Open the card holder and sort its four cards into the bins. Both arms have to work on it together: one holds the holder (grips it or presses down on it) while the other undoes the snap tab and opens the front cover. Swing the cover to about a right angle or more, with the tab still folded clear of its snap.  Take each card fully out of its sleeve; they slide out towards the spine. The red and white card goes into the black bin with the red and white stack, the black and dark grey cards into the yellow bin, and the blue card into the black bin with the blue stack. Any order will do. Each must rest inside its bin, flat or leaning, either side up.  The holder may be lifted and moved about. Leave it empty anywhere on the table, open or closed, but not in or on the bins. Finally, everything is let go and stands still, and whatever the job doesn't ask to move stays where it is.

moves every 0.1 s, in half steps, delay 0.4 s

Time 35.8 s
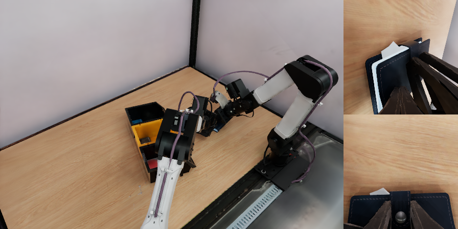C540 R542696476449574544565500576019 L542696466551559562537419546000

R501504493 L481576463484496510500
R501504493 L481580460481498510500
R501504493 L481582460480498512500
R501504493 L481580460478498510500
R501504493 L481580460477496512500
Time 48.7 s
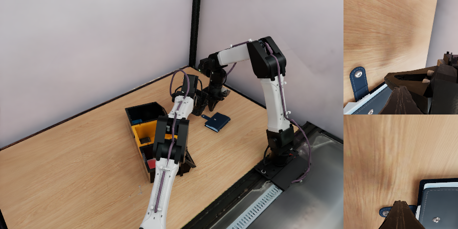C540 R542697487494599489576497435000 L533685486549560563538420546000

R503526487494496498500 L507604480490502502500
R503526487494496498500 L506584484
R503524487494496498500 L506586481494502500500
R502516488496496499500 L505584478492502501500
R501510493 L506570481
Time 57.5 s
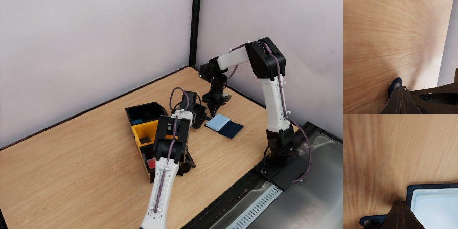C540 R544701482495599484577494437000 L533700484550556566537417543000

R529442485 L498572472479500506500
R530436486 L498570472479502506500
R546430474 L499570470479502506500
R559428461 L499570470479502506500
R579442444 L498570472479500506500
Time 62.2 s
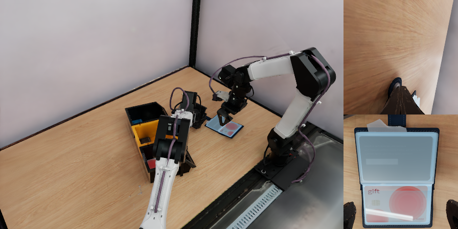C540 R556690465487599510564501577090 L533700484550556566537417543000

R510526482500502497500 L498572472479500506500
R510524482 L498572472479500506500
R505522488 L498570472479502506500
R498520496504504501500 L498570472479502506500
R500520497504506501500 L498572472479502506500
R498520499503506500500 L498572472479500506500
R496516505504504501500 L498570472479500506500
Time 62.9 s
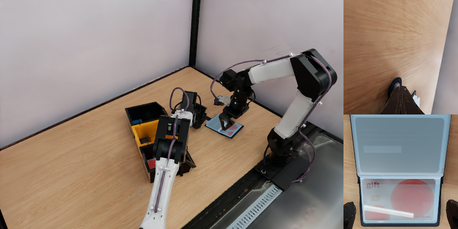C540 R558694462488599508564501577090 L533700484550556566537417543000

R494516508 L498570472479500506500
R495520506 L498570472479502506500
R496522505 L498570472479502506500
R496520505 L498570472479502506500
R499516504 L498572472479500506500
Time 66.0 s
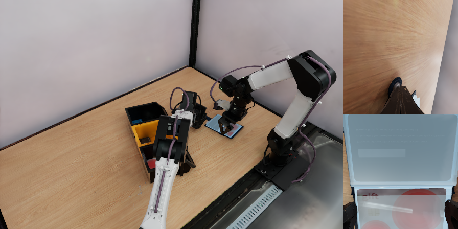C540 R557699462486598512564500577087 L533700484550556566537417543000

R508512494494502495500 L498572472479502506500
R507504495494502495500 L498572472479502506500
R504496498494502495500 L498570472479502506500
R500482500494502495500 L498570472479500506500
R496470505495502496500 L498570472479500506500
R494458508 L498572472479500506500
R488448514 L498572472479502506500
R487448515 L498570472479502506500
R490452512 L498570472479502506500
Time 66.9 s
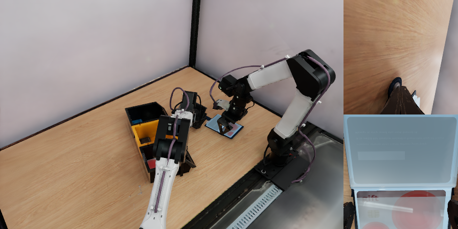C540 R557698462487599511565500576093 L533700484550556566537417543000

R495466506 L496572471479500506500
R497474503 L498570472479500506500
R497480503 L498570472479500506500
R495480506 L498570472479502506500
R492480509 L498570472479502506500
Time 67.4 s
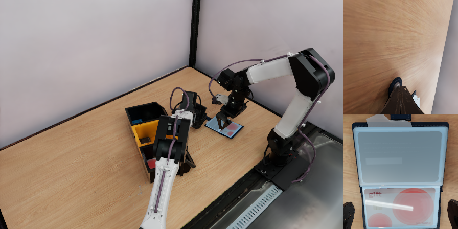C540 R555693464487599510565500576093 L533700484550556566537417543000

R492480509 L498570472479502506500
R492482509 L498570472479500506500
R496488505 L498572472479500506500
R500494500 L498570472479500506500
L498572472479502506500
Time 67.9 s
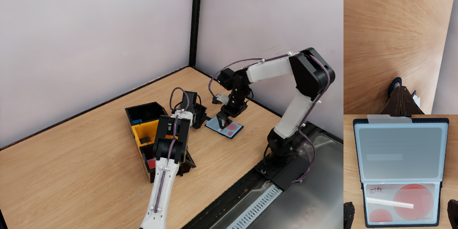C540 R555691464488599510565501576093 L533700484550556566537417543000

L498570472479502506500
L498570472479502506500
L498570472479500506500
L498570472479500506500
L498570472479500506500
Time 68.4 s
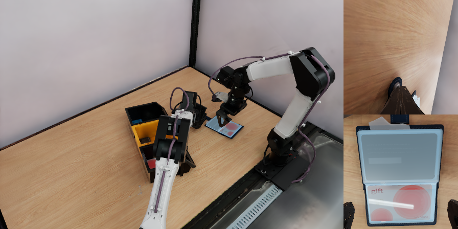C540 R555690464488599510566501575093 L533700484550556566537417543000

R505514494 L498572472479502506500
R513526488 L498570472479502506500
R513528488 L498570472479502506500
R516538485 L498570472479500506500
R512538489 L498570472479500506500
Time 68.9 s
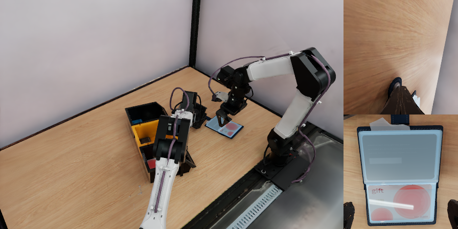C540 R555690464488599510566500575093 L533700484550556566537417543000

R512536492 L498570472479500506500
R510534495 L498570472479502506500
R506532500 L498570472479502506500
R504532501 L498570472479502506500
R506534500 L498572472479500506500
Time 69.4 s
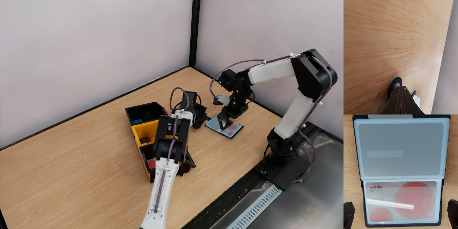C540 R557694462488599510566501575093 L533700484550556566537417543000

R508538496 L498570472479500506500
R510536495 L498570472479500506500
R508532494 L498570472479502506500
R510526495 L498570472479502506500
R510524495 L498570472479502506500
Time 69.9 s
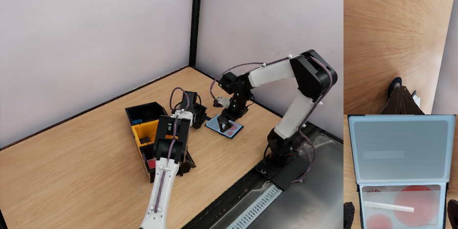C540 R556696463486598512566500575093 L533700484550556566537417543000

R511524493 L498570472479500506500
R511524493 L498570472479500506500
R509520492 L498570472479500506500
R504512495 L498570472479502506500
R506512492 L498572472479502506500
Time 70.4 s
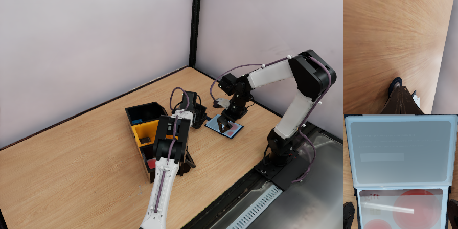C540 R556698463486598512566500575093 L533700484550556566537417543000

R506512492 L498570472479502506500
R508510491 L498570472479500506500
R508510491 L498570472479500506500
R508510491495498496495 L498570472479500506500
R508510491495498496495 L498572472479502506500
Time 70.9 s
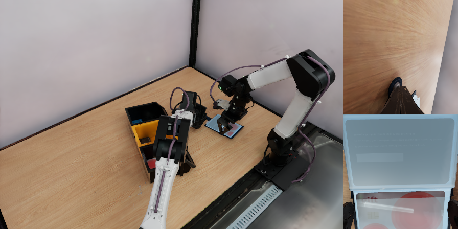C540 R556699463486598513566499575093 L533700484550556566537417543000

R508510491494498498494 L498570472479502506500
R509510489494500498494 L498570472479502506500
R509510489495500496494 L495570472479500506500
R511510491495502496494 L498570472479500506500
R511510491495502496495 L498572472479500506500
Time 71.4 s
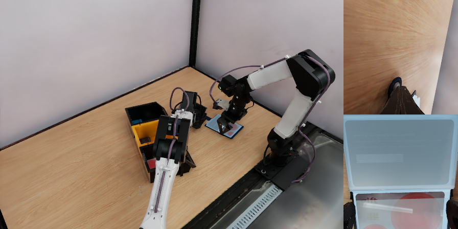C540 R556699463486598513565499576089 L533700484550556566537417543000

R509510489495500496495 L498572472479500506500
R509510489495500496507 L498570472479502506500
R509510489495500496500 L498570472479502506500
R509510489495502496500 L498570472479502506500
R509510489495500496500 L498570472479500506500
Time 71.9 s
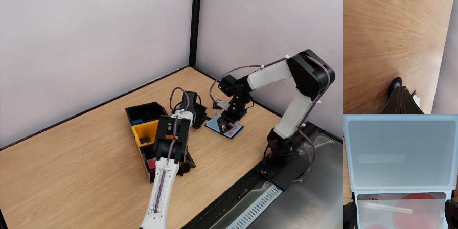C540 R556699463486598513565500576087 L533700484550556566537417543000

R509510489495502496500 L498572472479500506500
R509510489494502498500 L498570472479500506500
R509510489494502498500 L498570472479502506500
R509510489495500496500 L498572472479502506500
R511510491495502496514 L498570472479502506500
R511510491495502496500 L498570472479500506500
R511510491495502496500 L498570472479500506500
R512510489494502495496 L496570473479500506500
R510510488494500495495 L498572472479502506500
R510510488494500495500 L498570472479502506500
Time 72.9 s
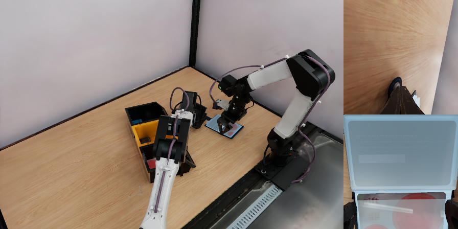C540 R556699463485598513565500576092 L533700484550556566537417543000

R512510486493502496500 L498570472479502506500
R510510488493502496500 L498570472479500506500
R510510488494500495500 L496572473479500506500
R512502489494500495500 L496572471479500506500
R512496492494502495500 L498570472479502506500
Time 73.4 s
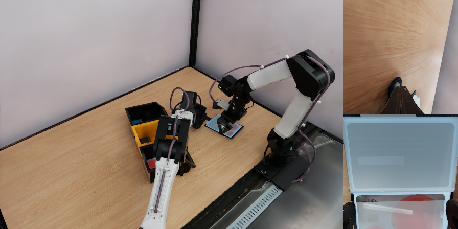C540 R556699463485598513565499576089 L533700484550556566537417543000

R512488492494502495500 L498570472479502506500
R512480495494502495500 L498570472479502506500
R511480496495500496500 L498570472479500506500
R510482498495500496500 L496570473479500506500
R506482500 L496572473479500506500
R504482501 L498572472479502506500
R504482501 L498570472479502506500
R503482503 L498570472479502506500
R499484504 L496570473479500506500
R495486506 L496570473479500506500
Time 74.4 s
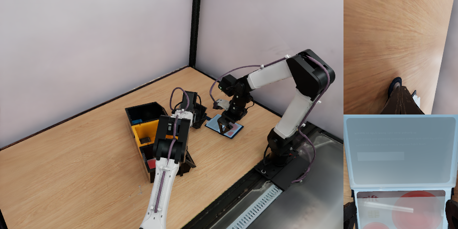C540 R557699462487599511565500576088 L533700484550556566537417543000

R492488509 L495572472479500506500
R494492508 L498570472479502506500
R495494506 L498570472479502506500
R495496506 L498570472479500506500
R496498505 L498572472479500506500
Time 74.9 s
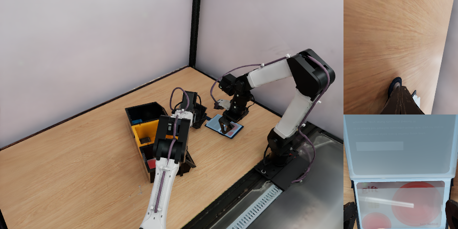C540 R558697462489599509565501576088 L533700484550556566537417543000

R496500505 L496570473479500506500
R497500503 L496570471479502506500
L498570472479502506500
L498570472479502506500
L496570473479500506500
L496570473479500506500
L496570473479500506500
L498570472479502506500
L498570472479502506500
L498570472479502506500
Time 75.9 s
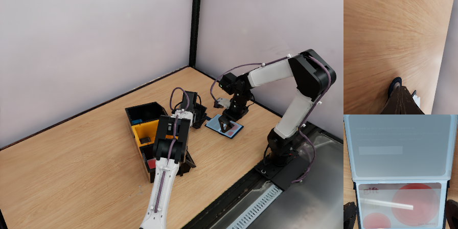C540 R558697462488599510565500576088 L533700484550556566537417543000

L496572473479500506500
R501506498 L495570472479500506500
R503512497 L498570472479500506500
R503516497 L498570472479500506500
R505522497 L498570472479502506500
R509528492 L498570472479502506500
R513530488494500498500 L498570472480502504500
R514530483493502496500 L496570473479500506500
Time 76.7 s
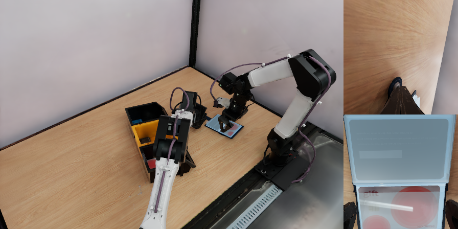C540 R557696463486598512565500576088 L533700484550556566537417543000

R514526483493502496500 L496572473479500506500
R513524485494500495500 L496570473479500506500
R513522485492500494500 L496572473479500506500
R514522483492500494500 L498570472479502506500
R513520485492500494500 L498570472479502506500
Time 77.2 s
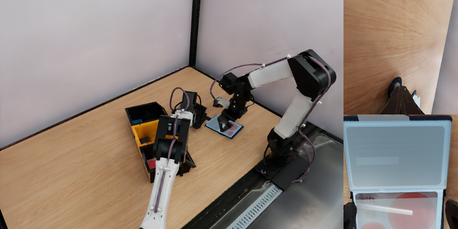C540 R556697464485598514565499576088 L533700484550556566537417543000

R510514488495500496500 L498570472479502506500
R510514488495500496500 L496570473479500506500
R509512487495500496500 L496570473479500506500
R510512485494500495500 L496572473479500506500
R510512485494500495500 L498570472479500506500
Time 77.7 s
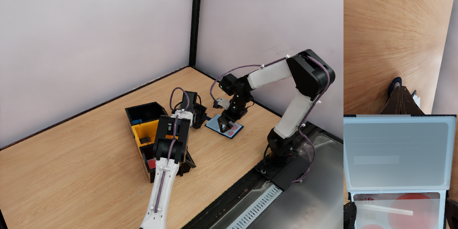C540 R557698464485598513565500576088 L533700484550556566537417543000

R510512485494500495500 L498570472479502506500
R510504485494500495500 L498570472479502506500
R510496485494500495500 L498570472479502506500
R509494484494500495500 L496570473479500506500
R509494484494500495500 L495572472479500506500
R507496485495500496500 L495570472479500506500
R507500485495500496500 L498572472479500506500
R509506487495500496500 L496570473479500506500
R508512488495500496500 L498570472479502506500
R508512488495502496500 L498570472480502504500
R509512487495500496500 L498570472480502504500
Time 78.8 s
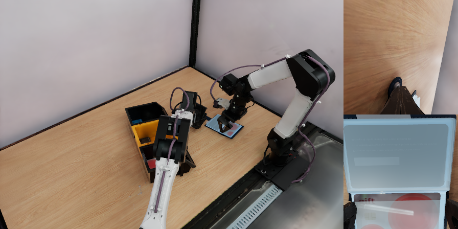C540 R557698464485598513565500576088 L533700484550556565537417543000

R509512487494502495500 L496570473479500506500
R509512487494500495500 L495572472479500506500
R509512487494500495500 L496570473479500506500
R509512487494500495500 L496572473479500506500
R509512487494502495500 L496570473479500506500
R509512487494502495500 L498570472479502506500
R509498487494500495500 L498570472480502504500
R509484487494500495500 L498570472480502504500
R510482485495500496500 L495570472479500506500
R510480485 L496570473479500506500
R508480488 L496572473479500506500
R500482497 L495570472479500506500
R493482505 L496570473479500506500
R491482508505500504500 L498572472479502506500
R491482508505500504500 L498570472480502504500
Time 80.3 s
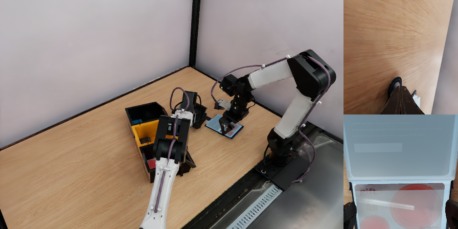C540 R559698461488599508565501576088 L534700484550556565537417543000

R489482509506500505500 L498570472480502504500
R489484509505500504500 L496572473479500506500
R491488511 L495572472479500506500
R492492509 L495570472479500506500
R496498505 L496570473479500506500
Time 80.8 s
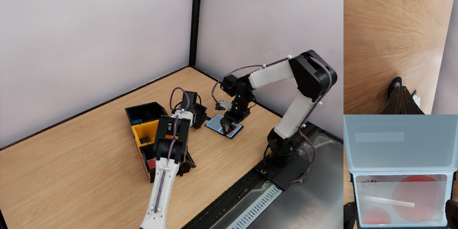C540 R559698460489599508565501576088 L534700484550556565537417543000

L496572473479500506500
L496570473479500506500
L498570472480502504500
R500508500 L498570472480502504500
R500512500 L498570472479502506500
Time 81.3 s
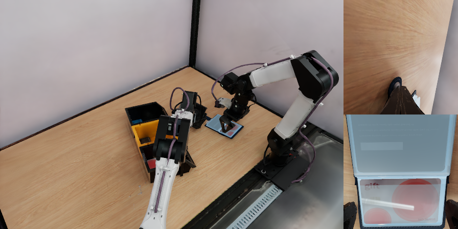C540 R558696461487599510565501576088 L534700484550556565537417543000

R501518498 L496572473479500506500
R501524498 L495570472479500506500
R501522498 L495570472479500506500
R502526494 L495570472479500506500
R504528493 L496570473479500506500
R505528491 L496570473479500506500
R506524492 L498570472480502504500
R506520492 L498570472480502504500
R506518492 L498570472479502506500
